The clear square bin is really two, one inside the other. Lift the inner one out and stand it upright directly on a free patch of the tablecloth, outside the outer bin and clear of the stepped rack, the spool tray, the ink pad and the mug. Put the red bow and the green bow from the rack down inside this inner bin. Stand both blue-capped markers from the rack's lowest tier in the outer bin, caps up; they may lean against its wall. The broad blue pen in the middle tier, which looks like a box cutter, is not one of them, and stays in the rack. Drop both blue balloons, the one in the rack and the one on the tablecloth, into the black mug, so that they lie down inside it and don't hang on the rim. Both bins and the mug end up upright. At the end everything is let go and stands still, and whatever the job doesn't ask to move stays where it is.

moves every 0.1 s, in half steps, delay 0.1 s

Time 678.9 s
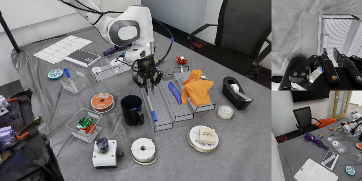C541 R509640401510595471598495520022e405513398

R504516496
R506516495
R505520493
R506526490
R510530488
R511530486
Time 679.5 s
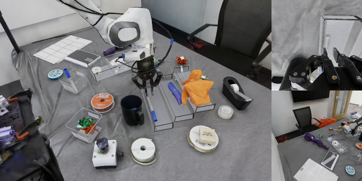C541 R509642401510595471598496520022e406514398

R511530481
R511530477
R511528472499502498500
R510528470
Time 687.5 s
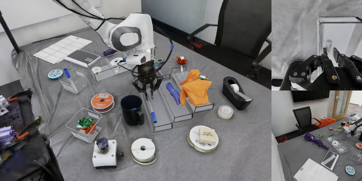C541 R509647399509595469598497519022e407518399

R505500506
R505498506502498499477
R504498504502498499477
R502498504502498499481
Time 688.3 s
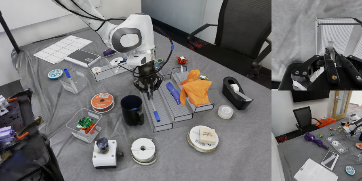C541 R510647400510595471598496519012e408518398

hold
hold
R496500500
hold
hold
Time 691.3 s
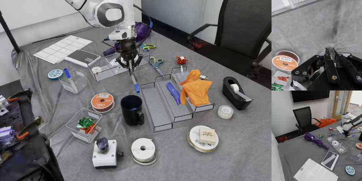C541 R488636433507595471597500522012e394507409

R470536502
R477540503
R487530500
R496528500
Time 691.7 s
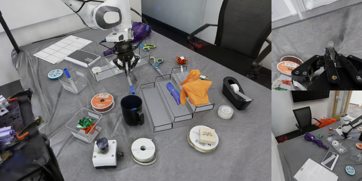C541 R483641434504595470598503521012e394509410

R502526499499500494490
R504524500501500493490
R507524501501500493490
R508520503501500493490
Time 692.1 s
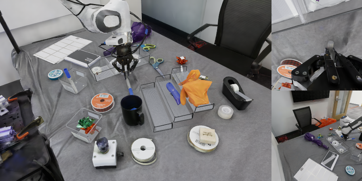C541 R482644434504595469598503521012e395510411

R508518503501502493490
R510518502501502493490
R511520504501502493490
R511518504501502493490
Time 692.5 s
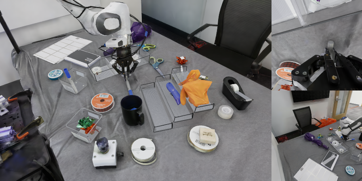C541 R482647434504595469598503521012e395512411

R511512504501500493490
R511508504501500493490
R511504504503500492523
R510502502503502492523
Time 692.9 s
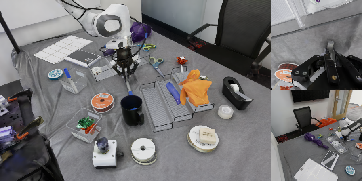C541 R482648434504595469598503521013e395513412

R510502502502502495523
R505502497500500496514
R503502496501500497505
hold
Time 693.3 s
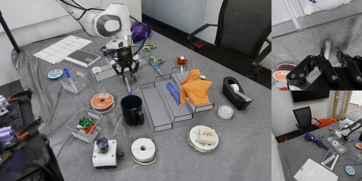C541 R484648434506595469598500521036e396513412

R496502497
R496500497
R495498498
R496498500
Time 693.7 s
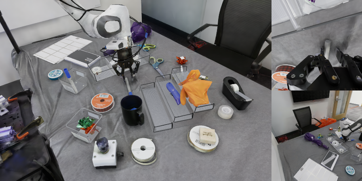C541 R484649434507595470598500521036e396513411

R497496499
R497496499
R497496499
R497496499
R497496499
R498496501
R498496501
R498496501
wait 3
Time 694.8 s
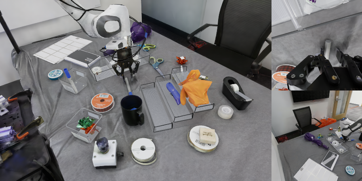C541 R483648434506595470598500521036e396513411

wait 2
R502494490507500501500
R504488482514500502500
R507480465528500506500
R507472452539498510500
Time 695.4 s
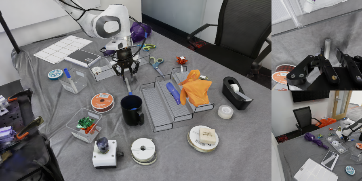C541 R484648433507596474598499521036e397510407

R507472438545498513500
R506476432549498513500
R504484433549498513500
R502490438548496511500
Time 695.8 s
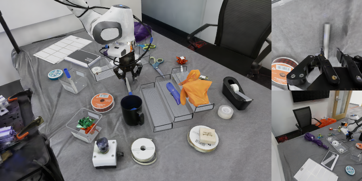C541 R486645423500600496598500521036e401504394

R501496457535498507500
R502502468530498505500
R500506478527498504500
R499508485525498505500
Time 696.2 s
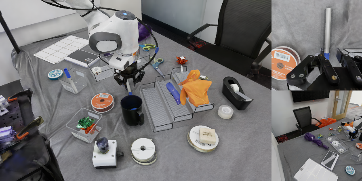C541 R487644415497599513598500522036e404502381

R502508481522500504500
R504508482518500504500
R505510484517500503500
R506512486515500503500
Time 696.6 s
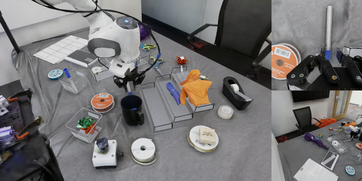C541 R487644412495597522597500523036e406502375

R506516486516500505500
R505518484516500505500
R504518489513500504500
R502518495510502506500
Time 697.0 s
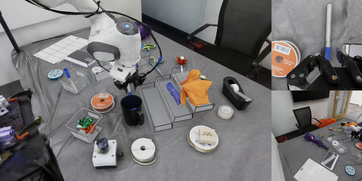C541 R487644410495596527597498523036e406502371

R502518499507502505500
R502516504504500504500
R502516504504500504500
R501516502504500504500
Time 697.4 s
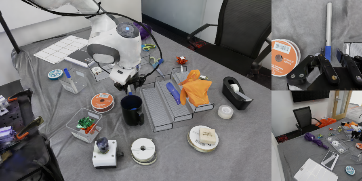C541 R487644410495596528597499523036e407502370

R503516501504500504500
R506512499
R510506497
R510502497
